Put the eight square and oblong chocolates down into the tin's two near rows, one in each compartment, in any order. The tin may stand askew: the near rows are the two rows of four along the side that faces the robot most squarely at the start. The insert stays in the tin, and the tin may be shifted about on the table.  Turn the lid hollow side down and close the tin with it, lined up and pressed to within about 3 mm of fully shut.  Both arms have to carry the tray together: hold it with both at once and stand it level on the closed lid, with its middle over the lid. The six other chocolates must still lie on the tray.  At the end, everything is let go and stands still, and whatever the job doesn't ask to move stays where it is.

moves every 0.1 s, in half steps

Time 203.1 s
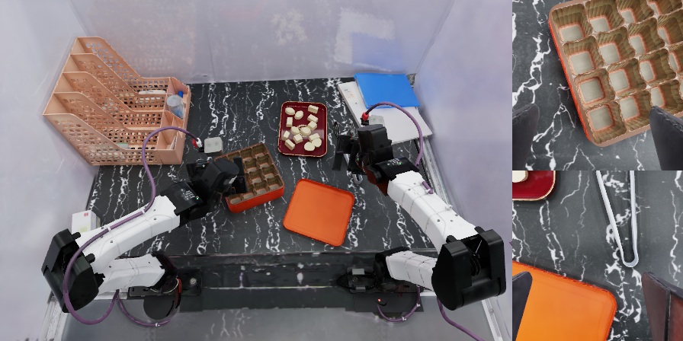C559 R562710385499569572599509493092 L468707368505557582599487504092

R481500516498492498460 L475498499498498500500
R460500534495482495460 L453494497496496503500
R422498568490466492460 L405488494491490506500
R387482597492450489473 L371484488487488509500
R362476619494438491478 L348488481484488513500
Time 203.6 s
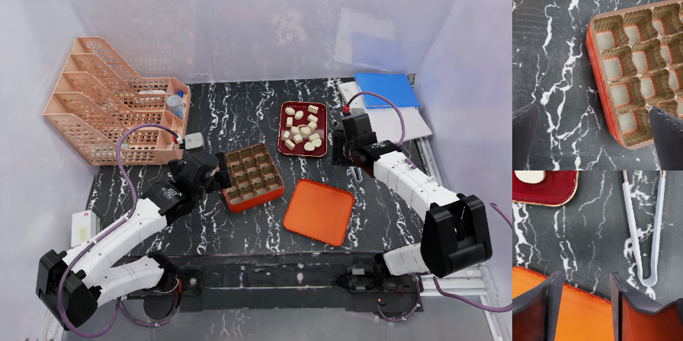C559 R552713394493576565600504506034 L453703369497559581598486513092

R354484620494432489489 L340492476481492516500
R357508613489432488500 L344496471477496517500
R360526607488430488500 L348496473474500515500
R374544588488436488500 L371490476476504513500
R390554572488442490500 L393476484482510510500
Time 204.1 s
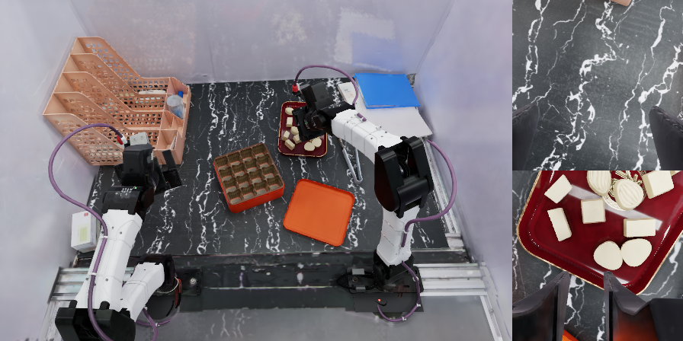C559 R527720417477582553591499541028 L419702364479568570595496532092

R416544549492452491500 L428474496489516508500
R434528535495462495500 L449476502493518507500
R456506517498474498500 L478482504499516504500
R471488510500482502500 L495482507500514502500
R478482504502488502500 L506482509504512501500
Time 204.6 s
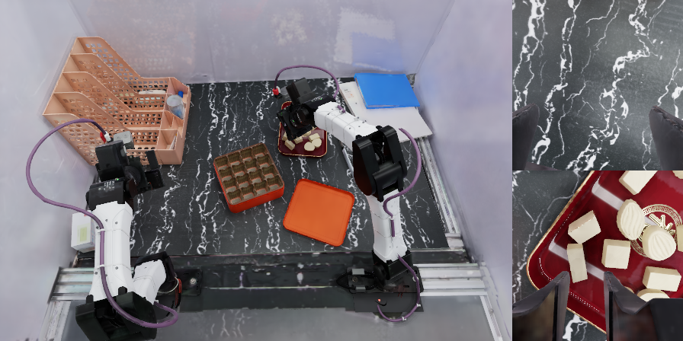C559 R519727422473585545583498555028 L410702363480573566596501528092

R480482502503490504500 L504478509506508501500
R480484504503492504500 L502478510507506503500
R480484504503492504500 L500478510507504503500
R482486503503494504500 L500480508506502501500
R488492502 L499486506
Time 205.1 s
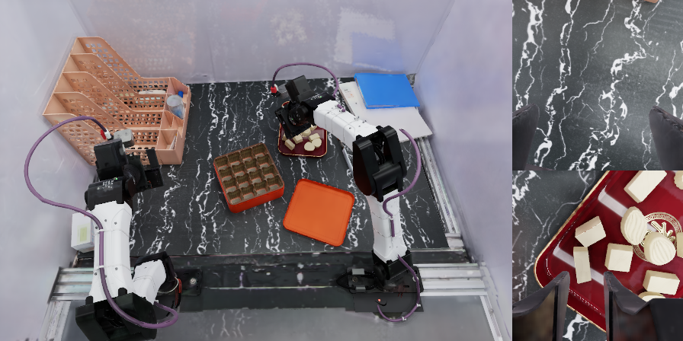C559 R517725423470584545582498558028 L410700364481571567597501526092

R494500499 L501494504
hold
hold
hold
hold
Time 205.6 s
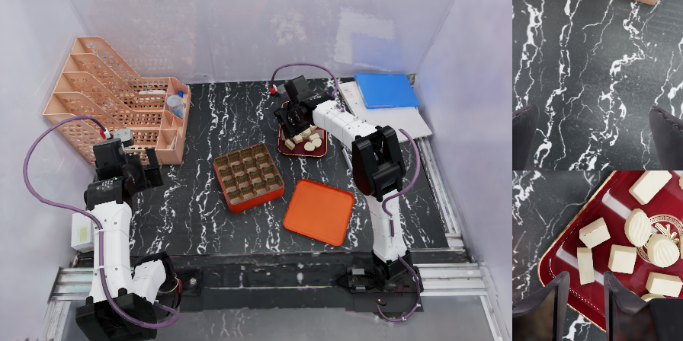C559 R517725423470584544581499559028 L410699364482571568597500526092

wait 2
R500514500498492498500
R497528496495484495500
R497546494493480493500
R500556492490480492500
R502552489489486494500
R504544491491490496500
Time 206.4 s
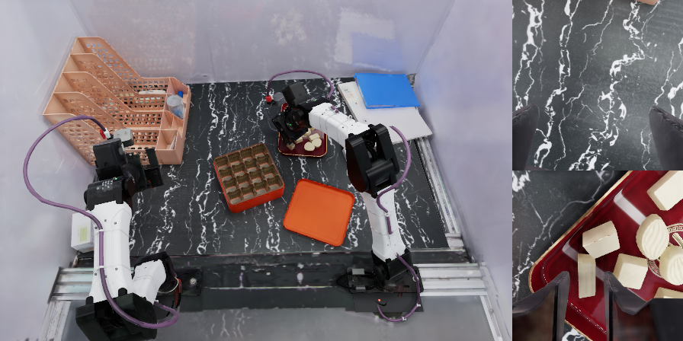C559 R516734422469588537575499566028 L410699364482571568597500526092

R503522495495494497500
R502508498
hold
hold
hold
R502500500498500500494
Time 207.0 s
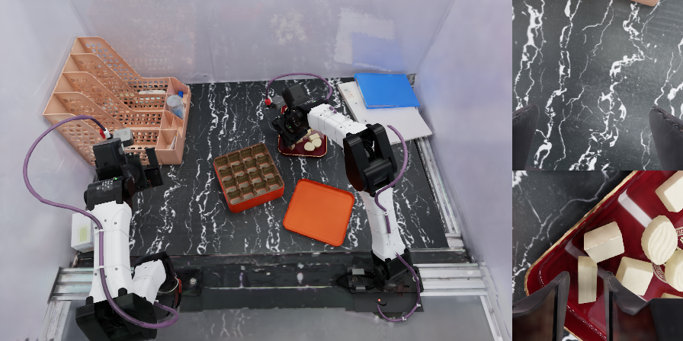C559 R516736421470589535574499567028 L410699364482571568597500526092

R502500500498500500494
R502500500500500500488
R502502500500500500488
R504502499498500500489
R504502499498500500492
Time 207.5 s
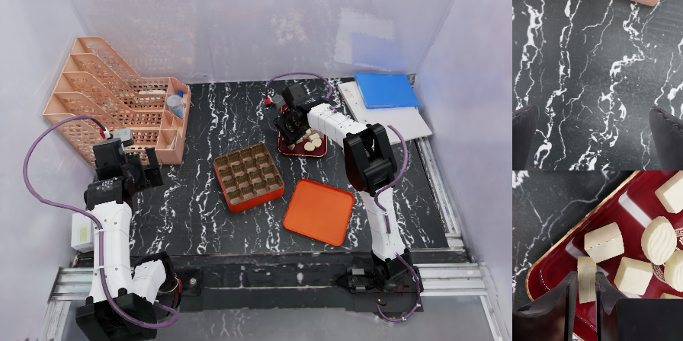C559 R516735421469589535574499567015 L410699364482571568597500526092

R504502499498502500495
R502502498500500500495
R500502498500500500504
hold
R502478498
R502454498
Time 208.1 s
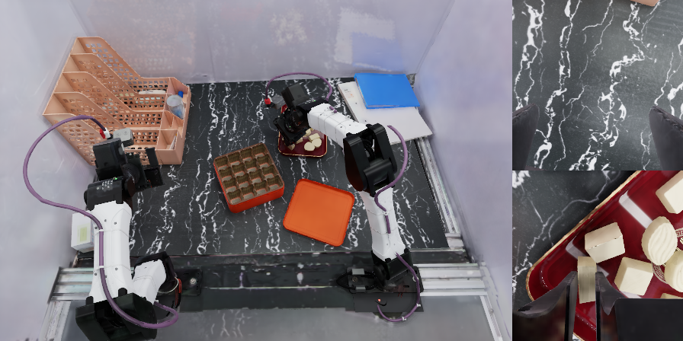C559 R516735421469589534574499568014 L410699364482571568597500526092

R499420482500506500500
R494388471503510504500
R488386427503520507500
R479382390508530509500
R465396360510538510500
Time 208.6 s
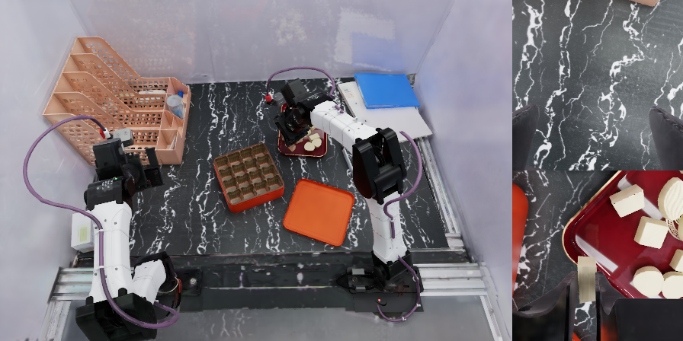C559 R515723410470589534577502563014 L410699364482571568597500526092

R453418350510544510500
R434446372510546510500
R424466391510546510500
R408478416510542510500
R402484427510538508500
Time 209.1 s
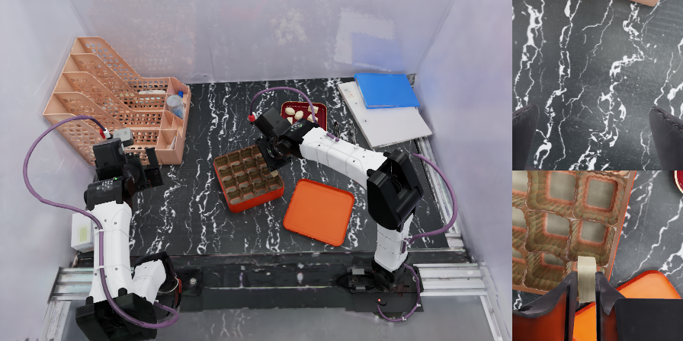C559 R499715382472588538585505552014 L410699364482571568597500526092

R396484439510534508500
R390484448509532506500
R394494456509530504500
R403504454509528502500
R437518468506526501500
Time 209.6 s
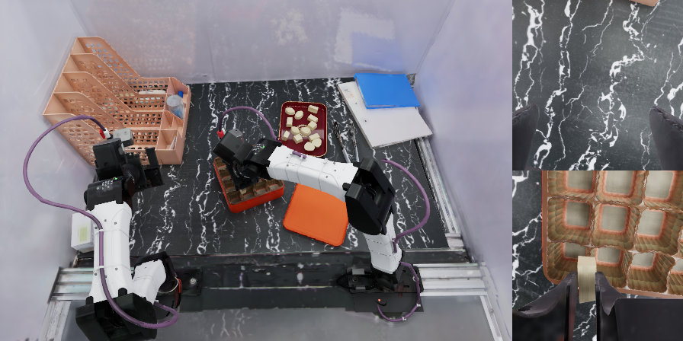C559 R477715368472587541589507545014 L410699364482571568597500526092

R460522483508522500500
R486512503508520500500
R496500513510516500500
R500490518511514502500
R499488516511512502500
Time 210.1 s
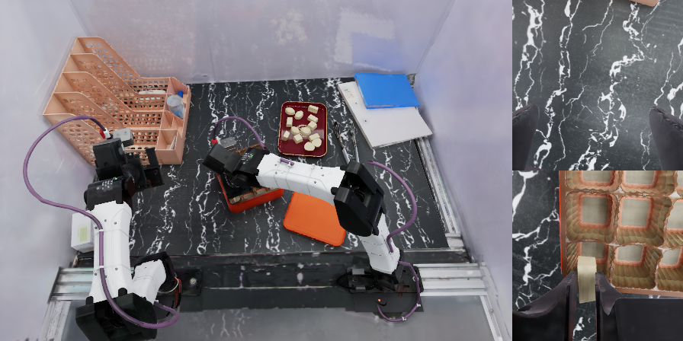C559 R473719366475587542591507541014 L410699364482571568597500526092

R499488515511510502500
R499488515509510502500
R496488513509508502500
R496490509507506503500
R495490505
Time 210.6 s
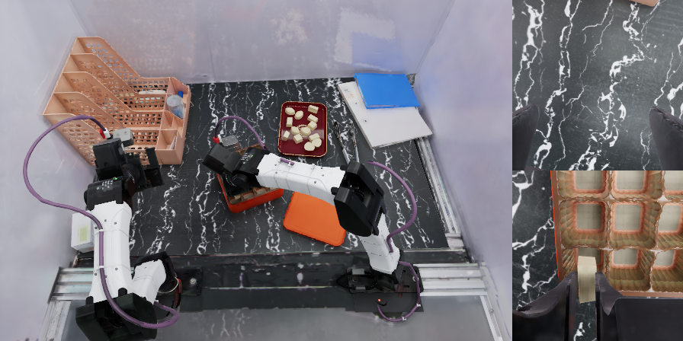C559 R474718367477586546593505537014 L410699364482571568597500526092

R494494503
R494496501
R494496501
R496496499
R496498499
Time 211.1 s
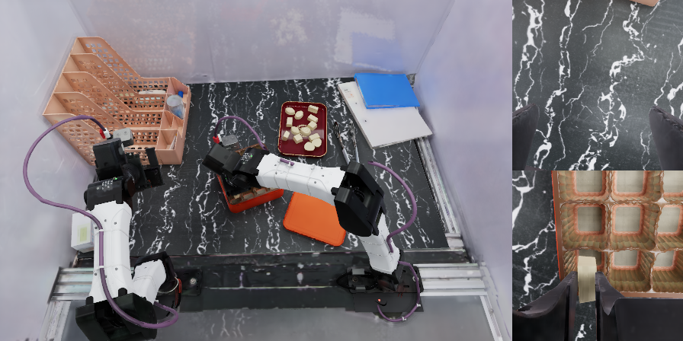C559 R474718368477585547593505536014 L410699364482571568597500526092

hold
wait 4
R499508496498500498500
R497516494
R499528494497500494500
R499538496497500493500
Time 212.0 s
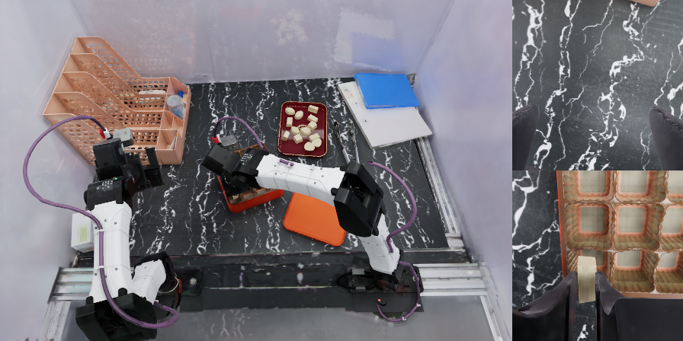C559 R473718367476585547593506537014 L410699364482571568597500526092

R503548495494500489500
R506552497493502487500
R506548499494502489500
R506544499494502489500
R507532497496500491500
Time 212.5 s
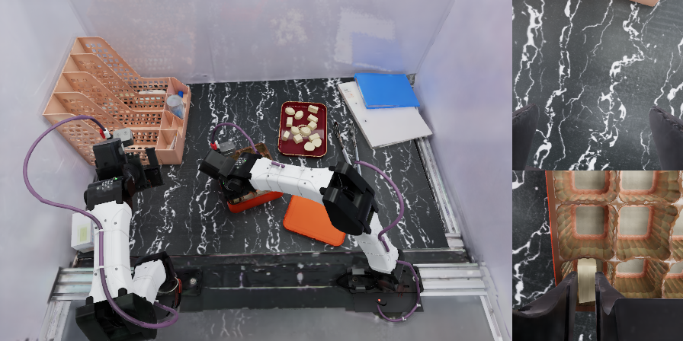C559 R473726367481587545593502537014 L410699364482571568597500526092

R507522497497500494500
R507514497
R507512497
R507512497
R507512497
R507512497
R507512497
R507512497
R507512497
R507512497
R507510497
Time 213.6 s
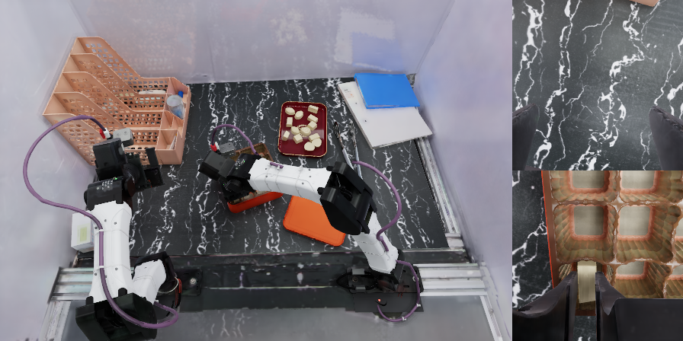C559 R473727367482588544593501537014 L410699364482571568597500526092

R506508497
R504504499
hold
hold
hold
R500502500500500498514
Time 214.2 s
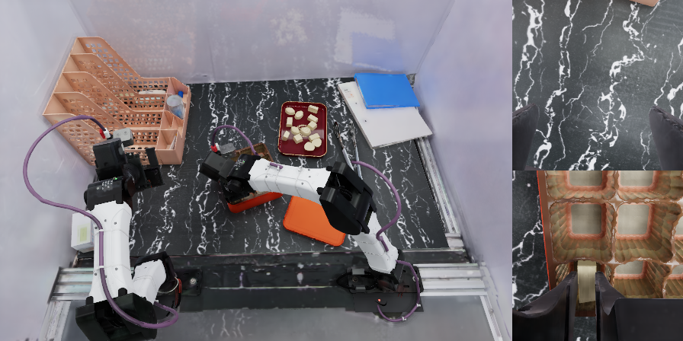C559 R473728367482588544593500537015 L410699364482571568597500526092

R500502500500500498506
hold
hold
R500496500
R500494500
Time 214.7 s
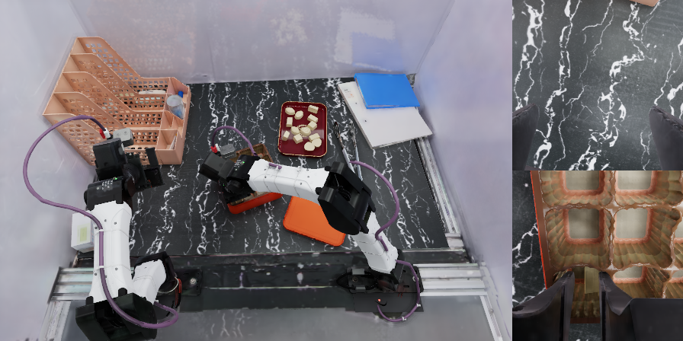C559 R474729367483588544593500537020 L410699364482571568597500526092

R500494500
R498476500503500504500
R496458501504500509500
R497424505507502517500
R496392509511502524500
R512382532515512526500
R528386560517520525500
R558420599518536517500
R586454636516550509500
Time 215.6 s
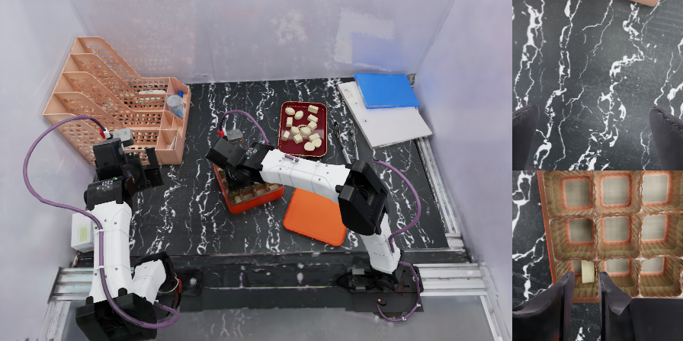C559 R477715374479584550595507529020 L410699364482571568597500526092

R602470659517558503500
R607472663519560502500
R603480661519560502500
R598494660518560500500
R600516656516560499500
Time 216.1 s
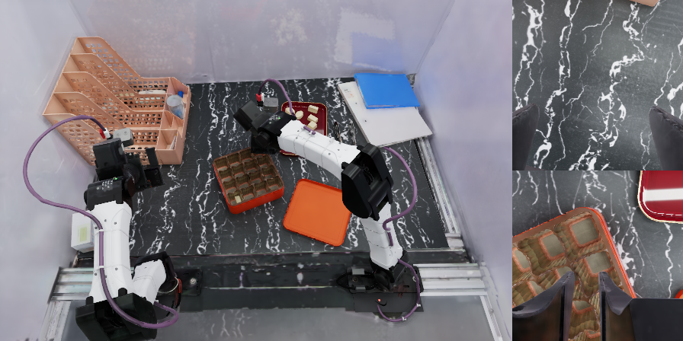C559 R497714404499580560600506494020 L410699364482571568597500526092

R601528654516560497500
R595534641516556497500
R586532628516552499500
R568522599516540499500
R551510576514532499500
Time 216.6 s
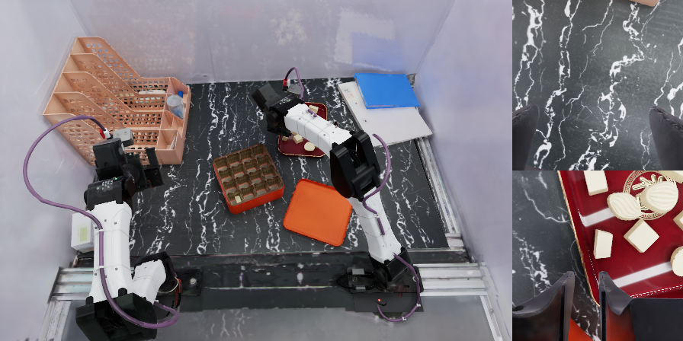C559 R513724427519577561593505465020 L410699364482571568597500526092

R532496547512520500500
R517482533513514502500
R512482518510508500500
R509482515510508500500
R509482515510506500500
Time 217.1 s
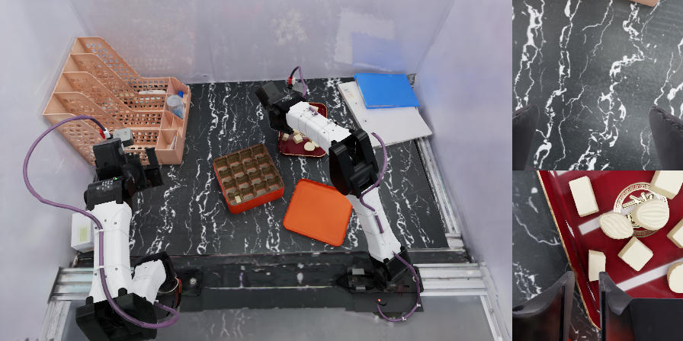C559 R516725430522576561592505460020 L410699364482571568597500526092

R509482515508506500500
R507482513508504500500
R502484510506504501500
R500484508506502501500
R498486509
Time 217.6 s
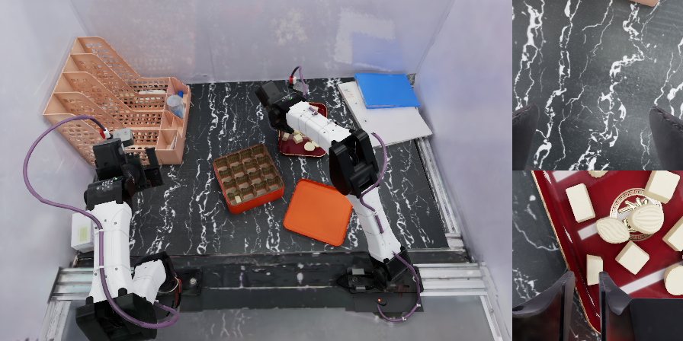C559 R517724431524574562591505458020 L410699364482571568597500526092

R497488507
R497490505
R496492503
R498494500
R498494500
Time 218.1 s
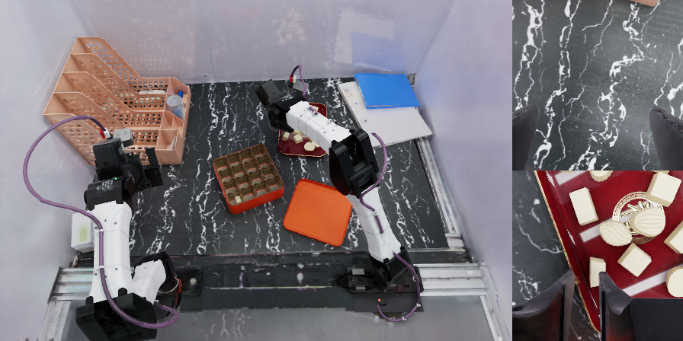C559 R516723432524574563591506458020 L410699364482571568597500526092

R500496500
R500496500
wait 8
R502512498498498498505
R503528495495496497505
R505544493491494496500
R508562488488494492500
R509572486484494491500
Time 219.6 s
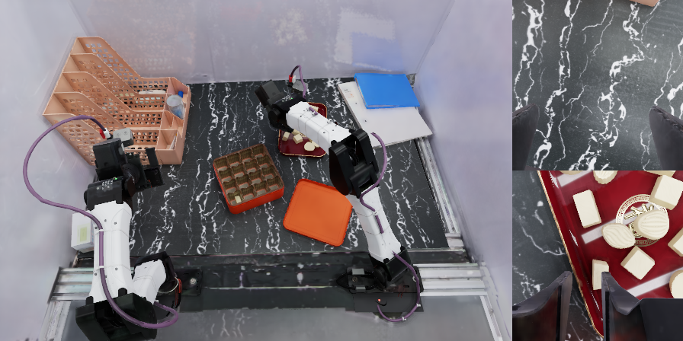C559 R516724432524573564591507459025 L410699364482571568597500526092

R511578484484496491500
R509572486484496491500
R509570484484496493500
R509570484484496491500
R509570484484496491500
R509568484484498491500
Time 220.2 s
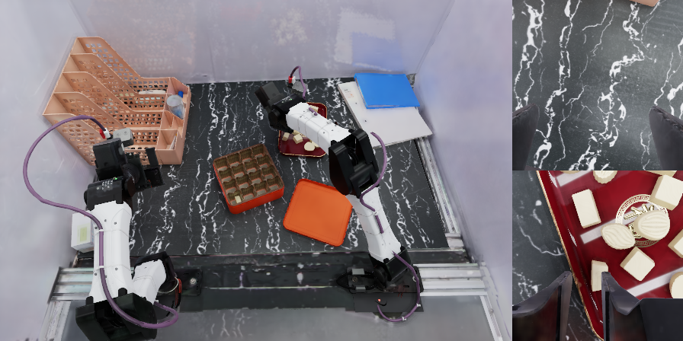C559 R516725432523573564591506460025 L410699364482571568597500526092

R509568484484498493500
R509564484484498493500
R508546486489498494500
R503516493
hold
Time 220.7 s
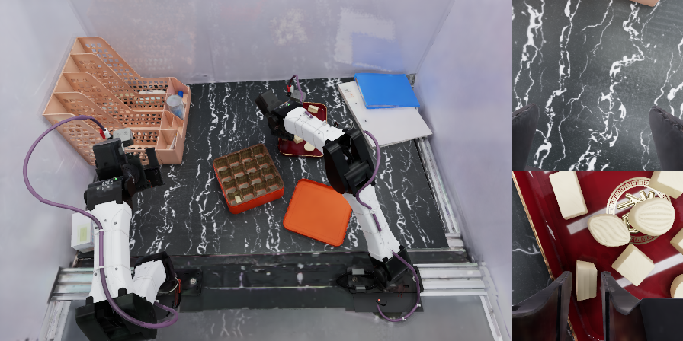C559 R517735430526577559592499460025 L410699364482571568597500526092

R498490500
R498490500
R498490500
R498490500
R498490500
R498490500
R498490500
R500490500
R498492500
R500492500
R500492500
R500492500
R500492500
R500492500
R500492500
R500492500500500502494
R500494500500500502494
R500498500500500500488
R500502500500500500489
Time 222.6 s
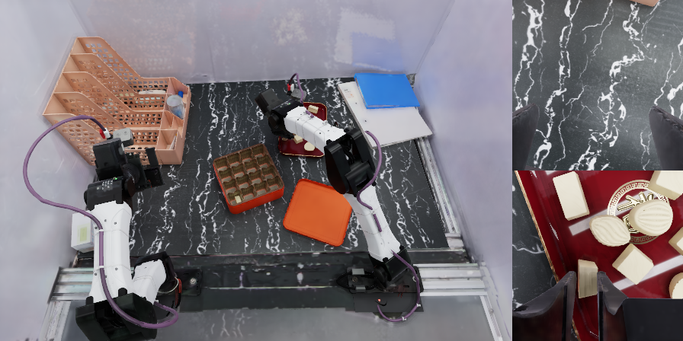C559 R517733430525576560592500460016 L410699364482571568597500526092

R500504500498500500491
R500506500498500500492
R500506498498500500495
R500504500498500500495
R500504500498500500504
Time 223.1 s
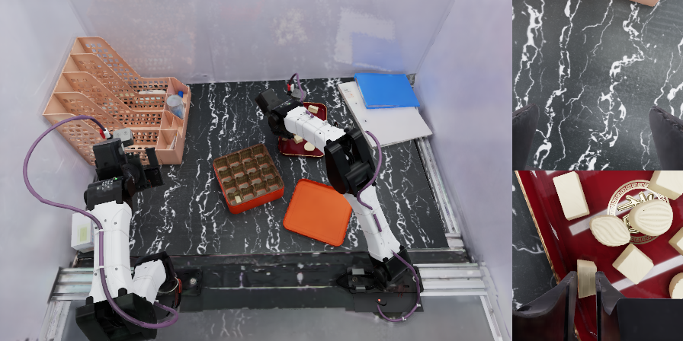C559 R517733430525576560592500460015 L410699364482571568597500526092

R500504498
R500480498
R500456498
R497422482500492500500
R490394471504484501500
R482400426506460501500
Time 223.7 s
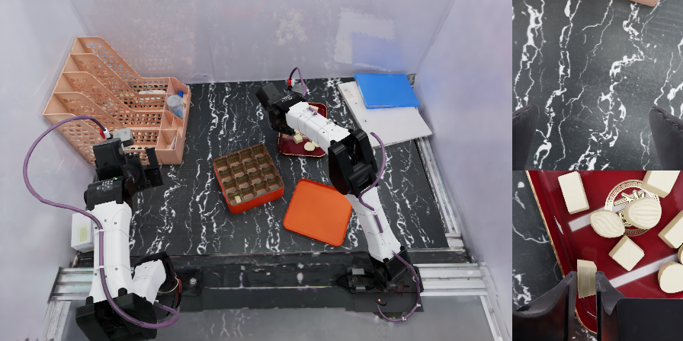C559 R517724428523577559593501463015 L410699364482571568597500526092

R470408390507440503500
R446434360509422504500
R411444367514414509500
R384462388517420513500
R373476400514430511500
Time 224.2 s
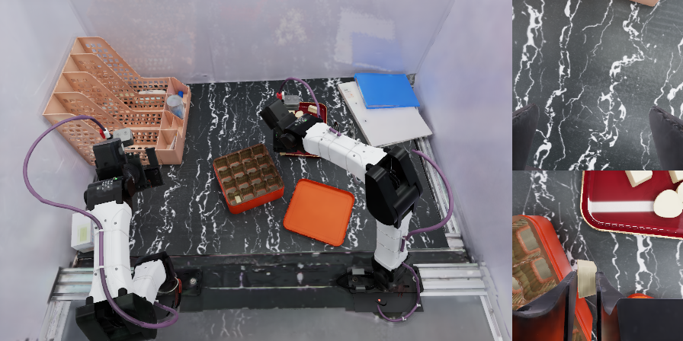C559 R509711400495577564600503505015 L410699364482571568597500526092

R364490417512446510500
R363498425509460506500
R362500431509470506500
R361502437507476507500
R365508447507482507500
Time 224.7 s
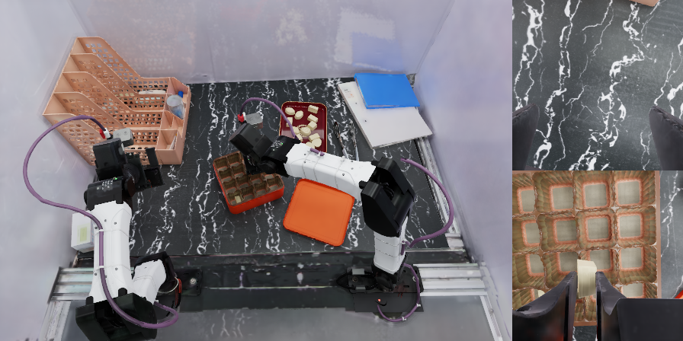C559 R485710382474575561594505533015 L410699364482571568597500526092

R374518451507488505500
R410532467507496503500
R437542480506502501500
R467534498506506501500
R478520512507508503500
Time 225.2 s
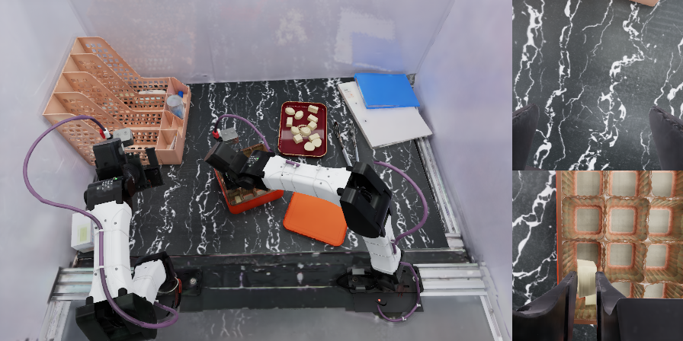C559 R472714374471575559592505539015 L410699364482571568597500526092

R480510514507508505500
R478506514507508507500
R478506514507506505500
R478506512507506505500
R480506510507504505500
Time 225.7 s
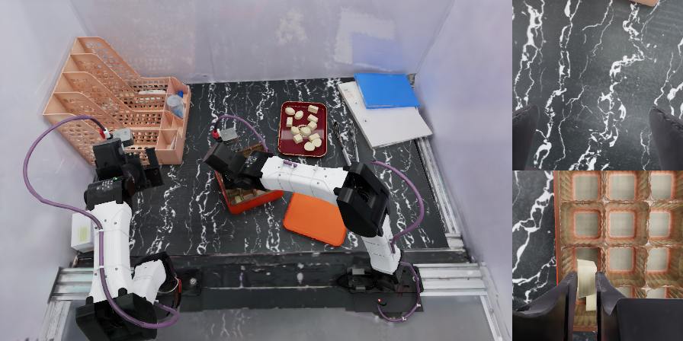C559 R471716376472574561593504537015 L410699364482571568597500526092

R485500507505504505500
R491494504503502506500
R494494503
R498496502
hold
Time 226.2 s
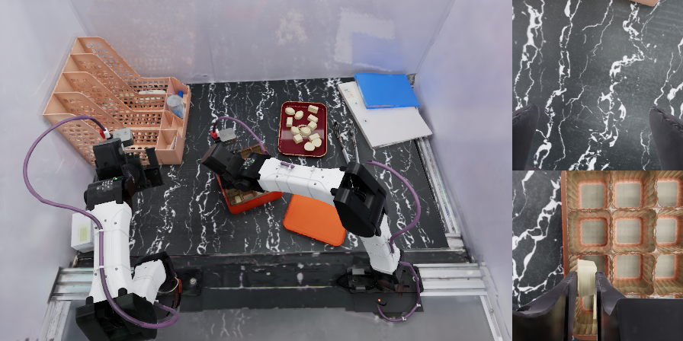C559 R469715376471572563593506536015 L410699364482571568597500526092

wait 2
R502510498499498496500
R502520498497498494500
R504530497497498493500
R504540497496498491500
R503544495496498489500
R505546495496498489500
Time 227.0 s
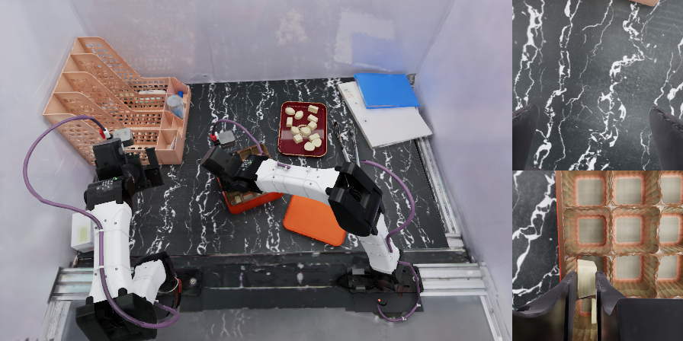C559 R469720376473574562593504536015 L410699364482571568597500526092

R503542495496498489500
R503538495496498491500
R503526495497498493500
R503518495497498494500
R503510495
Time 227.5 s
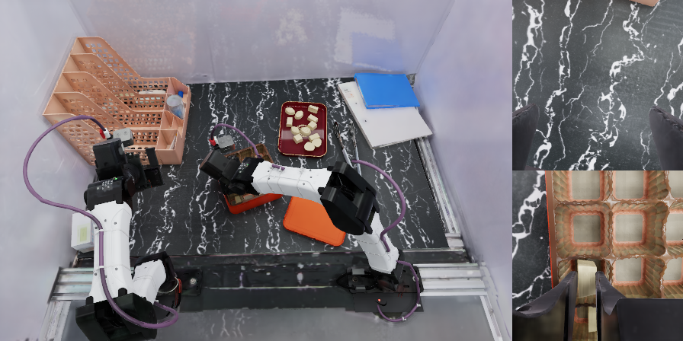C559 R469725376476576560593501536015 L410699364482571568597500526092

R503506495
R503508495
R503508495
R503506495
R503506495
R503506495
R503504495
R503504495
R503504495
R501502496
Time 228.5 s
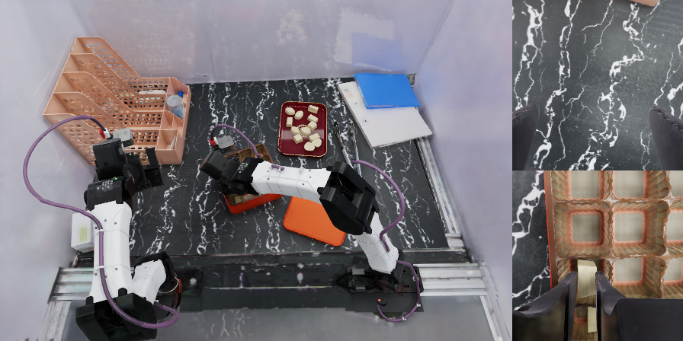C559 R470725376476576560593501536015 L410699364482571568597500526092

R502502498
hold
hold
hold
hold
R500500498500498500514
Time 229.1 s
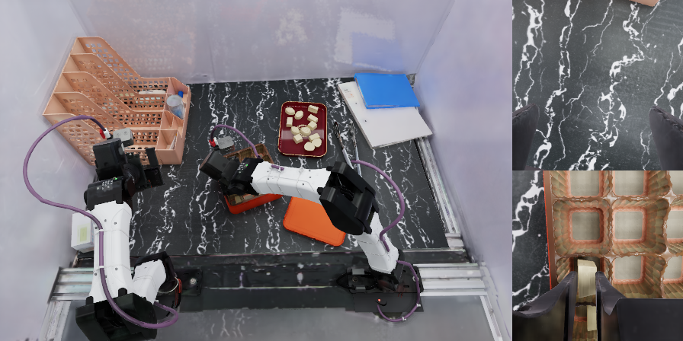C559 R470726376477577560593500536015 L410699364482571568597500526092

R500500500500498500506
hold
hold
hold
hold
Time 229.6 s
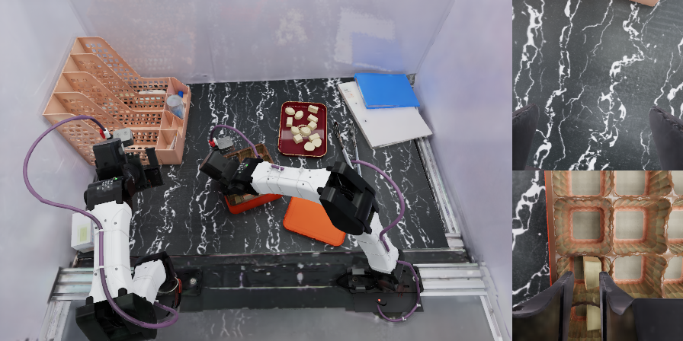C559 R470726375476577559593500537021 L410699364482571568597500526092

hold
R498482500503500504500
R496466503503500507500
R499436504507502515500
R500406508510502520500
R517398535512508522500
R537404562512512520500
R566434599511520512500
R591464633509528506500
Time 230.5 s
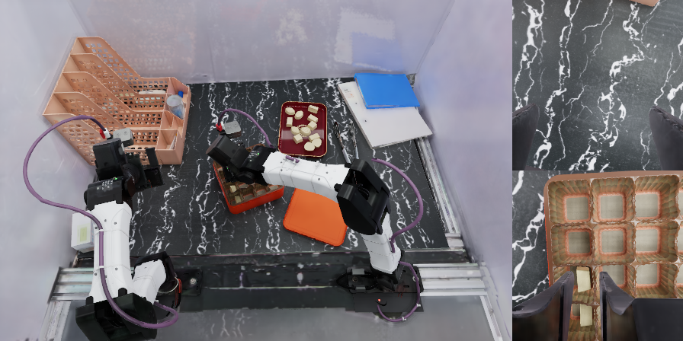C559 R474714384474572564595506532021 L410699364482571568597500526092

R602480647509530502500
R600482650509528504500
R594482647511526504500
R586484648511526504500
R583490653511526504500
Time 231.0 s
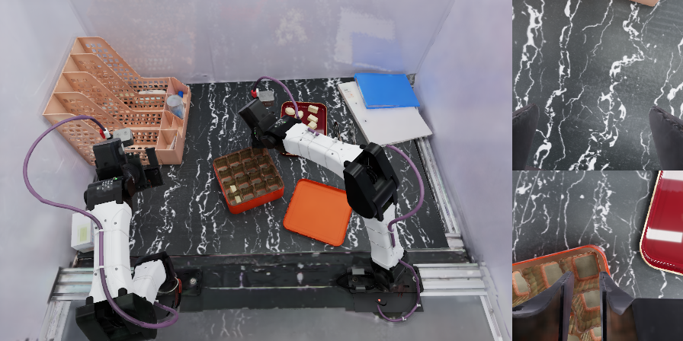C559 R496712412489570571599504512021 L410699364482571568597500526092

R585498653511526502500
R588518648511526502500
R587532646510526500500
R576548630509522502500
R566556618509520502500
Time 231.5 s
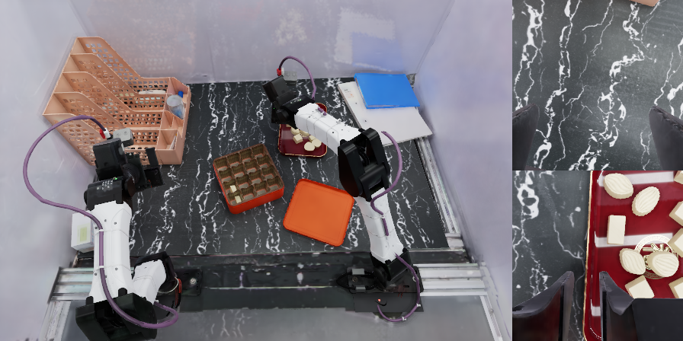C559 R512718436501568573600503496021 L410699364482571568597500526092

R547546587509514502500
R531530567511510504500
R513504546511506504500
R503486534511504506500
R497478527511502506500
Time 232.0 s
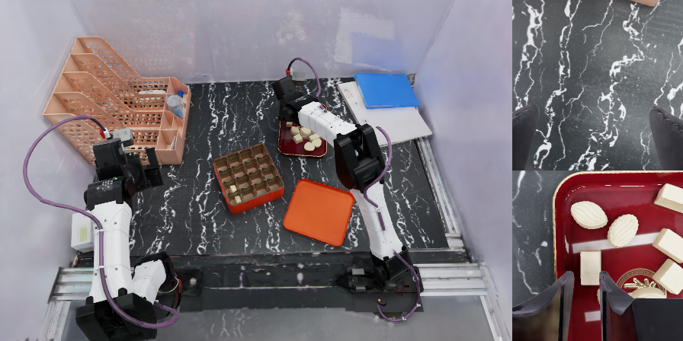C559 R519727446507568573599502489021 L410699364482571568597500526092

R498480523511502504500
R500484518509502504500
R501486516507502503500
R501488514507502503500
R500490510
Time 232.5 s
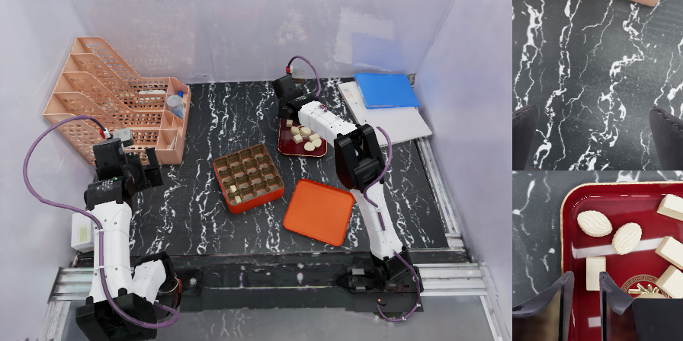C559 R519725448506566575599504489021 L410699364482571568597500526092

R501496506
R503500504
R504502501
R504502499
R504502499
R504502499
R504502499
R504502499
R504502499
R504502499
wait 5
